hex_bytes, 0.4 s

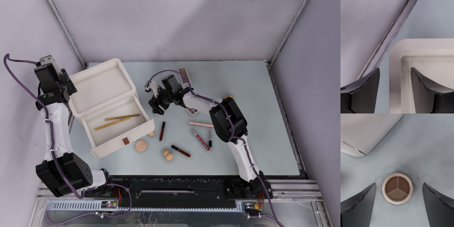R -94 899 586, -73 63 25, 31 -1 95, 67. L -463 678 534, -42 51 75, 87 0 49, 44. Camera 949, -2 86 51, 100 2 0

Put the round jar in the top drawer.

7B080183F8008008003608008008008008008007AE
